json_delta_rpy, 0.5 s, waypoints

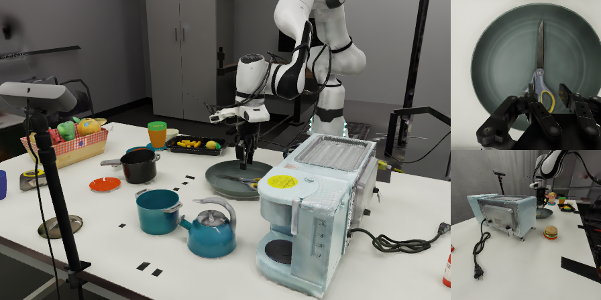R 568 -143 72, -3 -3 -100, -100 -1 3, 46. Camera 1616 296 555, -84 -41 -36, -44 90 0

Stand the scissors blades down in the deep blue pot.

{"arm": {"position": {"x": 2.1, "y": -5.7, "z": -52.8}, "rotation": {"roll": -0.7, "pitch": -1.4, "yaw": -0.1}}}
